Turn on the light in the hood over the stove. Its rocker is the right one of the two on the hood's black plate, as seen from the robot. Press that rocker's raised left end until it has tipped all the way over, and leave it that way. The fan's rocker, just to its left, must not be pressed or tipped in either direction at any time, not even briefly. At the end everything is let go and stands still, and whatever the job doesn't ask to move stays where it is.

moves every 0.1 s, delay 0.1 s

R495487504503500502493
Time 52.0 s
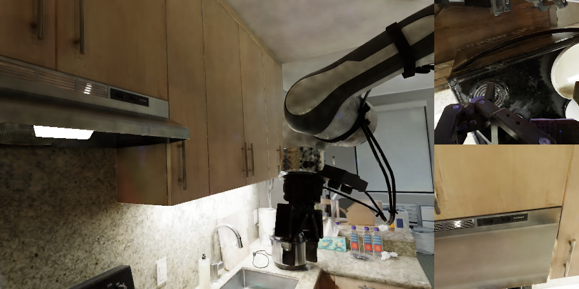C496 R536554368485597481432476431088e617466286

R489474508506501504493
R481453514511501508484
R474436517515502511490
R469426518517502514481
R467422517517503515489
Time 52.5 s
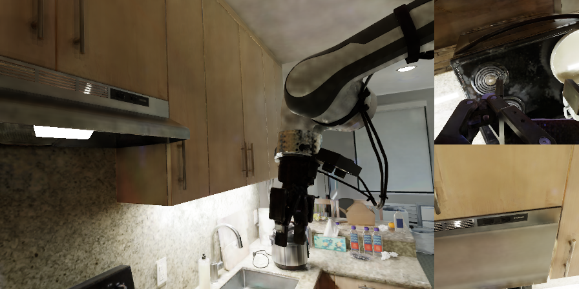C496 R531543373480597490434479428070e618468284

R466423516517503515480
R465424516516503515489
R465425516516503514479
R464426517516503514489
R463426519516503514479
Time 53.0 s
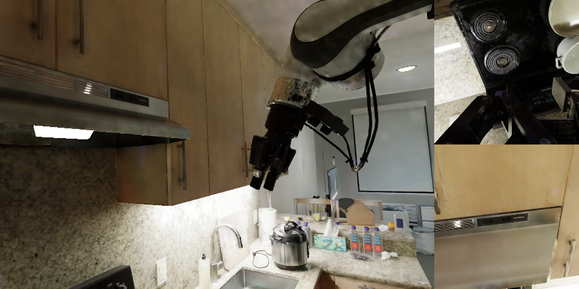C496 R520515381463592513435484426044e621472281

R463427519515502514488
R461428520515502514478
R459429522515502514488
R456431525514502514478
R454433527514502513487
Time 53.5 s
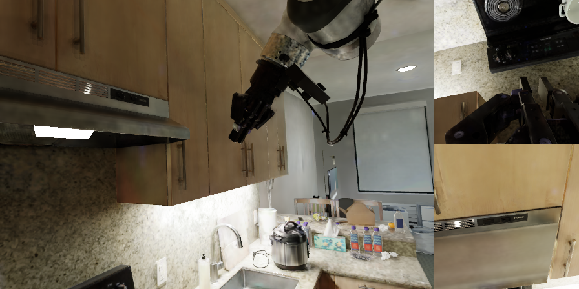C496 R508488388448579533436490424017e620471282

R451436529514502513485
R448437531514501513493
R445441533514501513500
R442444535514501514500
R445454534513501512500
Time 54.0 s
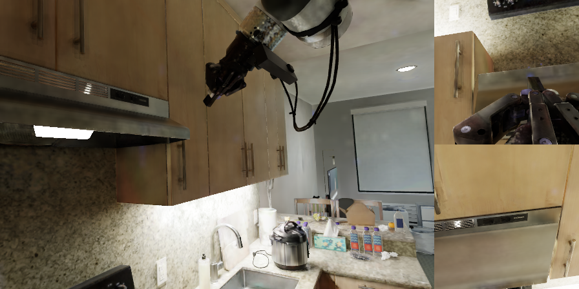C496 R492465398437561549435495424000e613464287

R449462531511501511500
R454468529510501510500
R466475522507501507500
R467479523507502507500
R465479525508502507500
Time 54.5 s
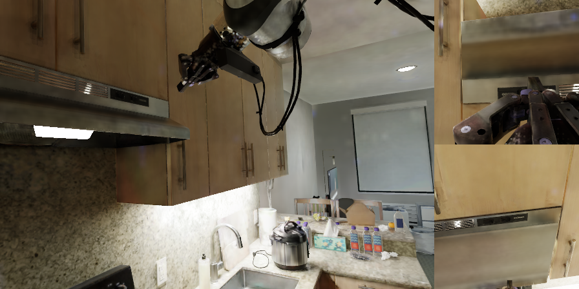C496 R476453408431545556436497423000e602458296

R461479528510502508500
R468484525508502506500
R466487527507502505500
R465487528506503505500
R466487527505502505500
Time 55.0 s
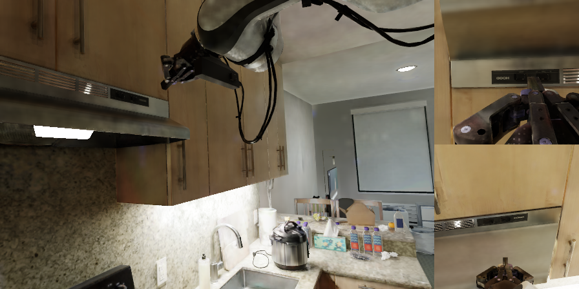C496 R463449414428535560435499424000e593454303

R467490526504502504500
R471492524503501502500
R475492521
R480491517
R484491514
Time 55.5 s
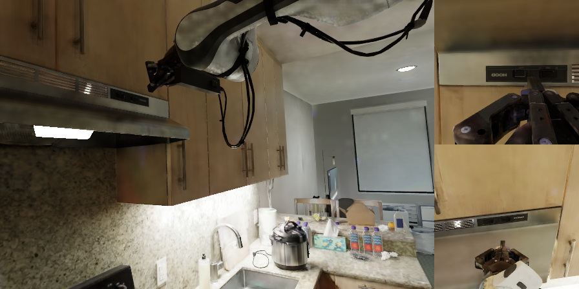C496 R453449421428531562435500424000e584453310

R486492512
R488493511
R489494510
R491494509
R491495509
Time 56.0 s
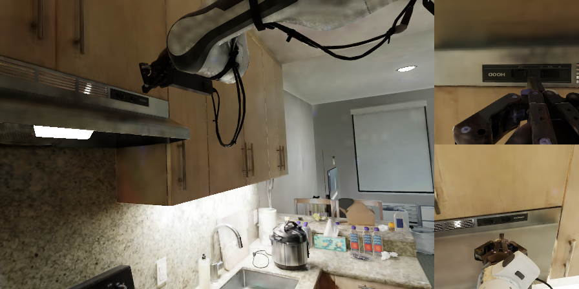C496 R449448424428531562435500424000e580452313

R491495508
R493495507
R495494506
R497494505
R498494504
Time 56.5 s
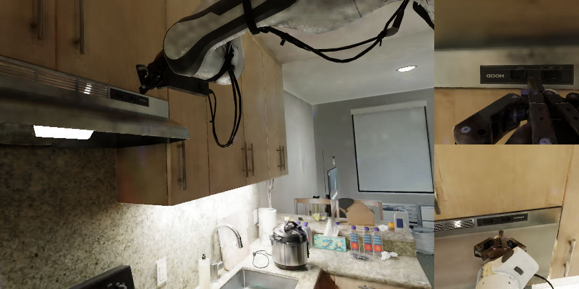C496 R446448425428531562435500424000e578452315

R499494503
R499494503
R499495503
R499497502
hold
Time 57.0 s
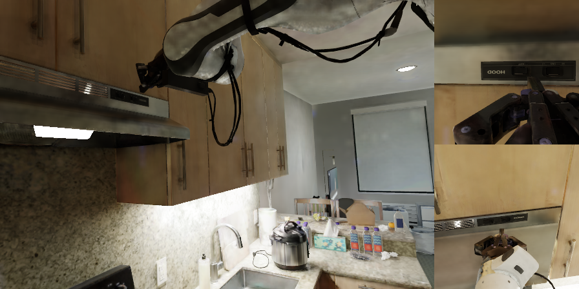C496 R446447426428530563434500424000e577452316

hold
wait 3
R499502502
R497504505
R495505508
R494506510
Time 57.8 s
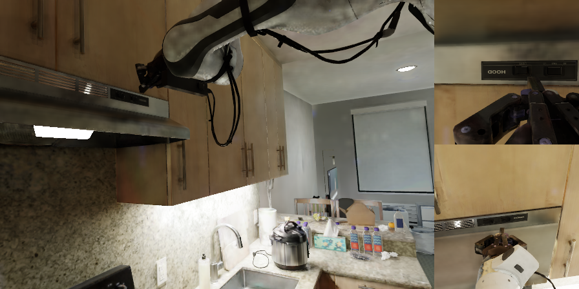C496 R446447427428530563434500425000e577453316

R493506510
R492505510
R492503509
R492502508
R492502507
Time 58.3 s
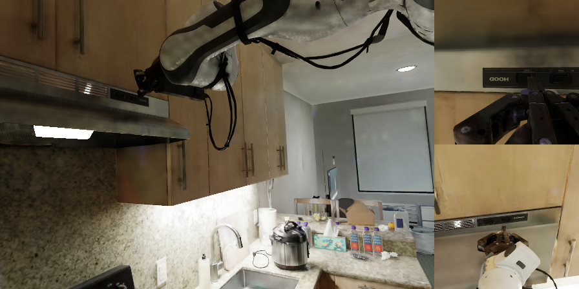C496 R443450430428530563434500425000e574453319

R492501507
R491501507
R491500506
R491500506
R491499506
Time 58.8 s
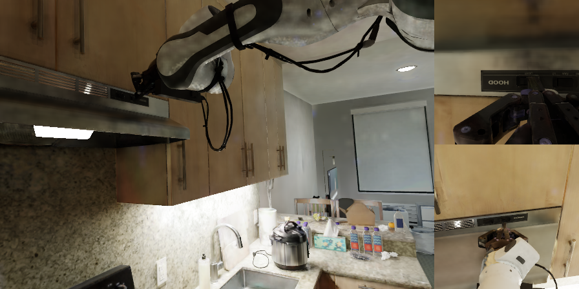C496 R440450432428530563434500425000e572453322

R492499505
R492499505
R492500504
R493500504
R493500504
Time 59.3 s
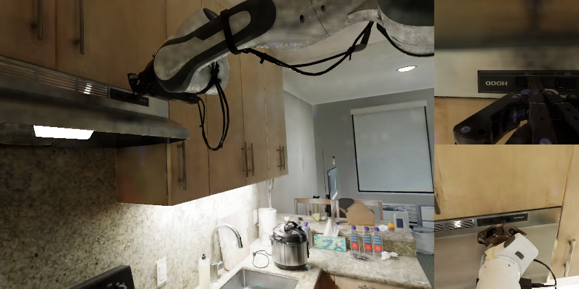C496 R438450434428529563434500425000e570454325

R494500505
R493501506
R493501506
R493502506
R492502507
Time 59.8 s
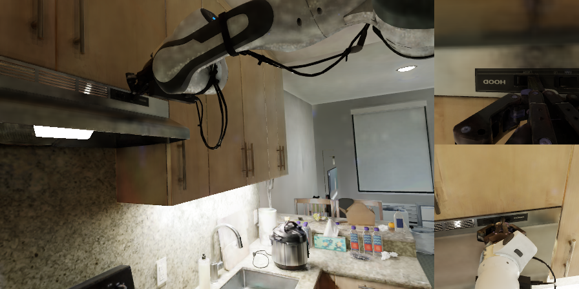C496 R437449435428529563434500425000e569454326

R492503507
R493503507
R493503507
R493503507
R493504507
R493504507
R493504507
R493504507
R501504502
R509504497
R516501490
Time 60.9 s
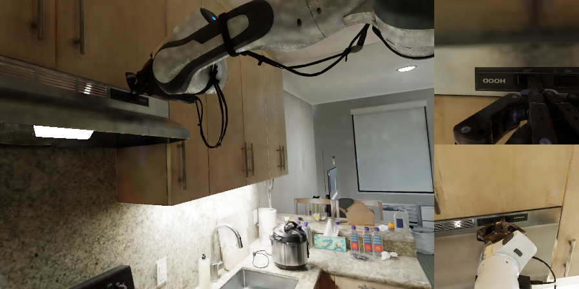C496 R436449435428528563434500425000e569454325

R522498484
R522498484
R524498480
R523500479
R522502479
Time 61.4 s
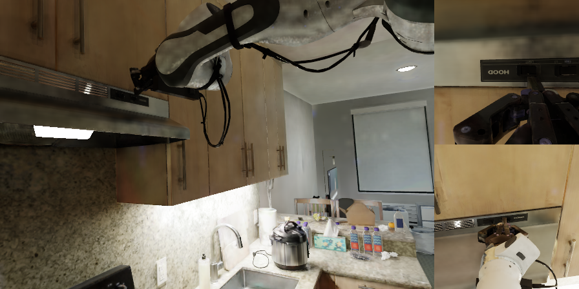C496 R440446433428527564434499425000e571453323

R518504482
R517505483498499497540
R516506484498499497540
R516506484498499497540
R516506484498499497540
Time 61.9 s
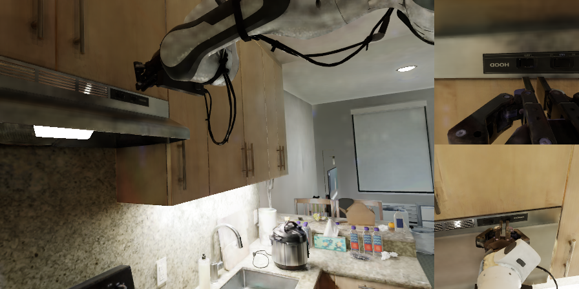C496 R444444430428527564433499426017e575453319

R516506484498499497540
R516506484498499496540
R514507486498498496540
R512508488498498496538
R510509490498498497529
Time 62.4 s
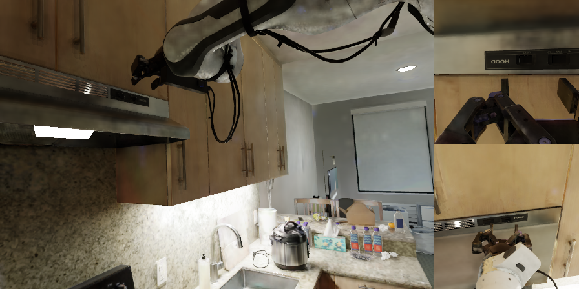C496 R446443428428526564433499426064e576453316

R508509491498499497519
R508509491498499497510
R508508491498499497500
R507507491499498497500
R506504493
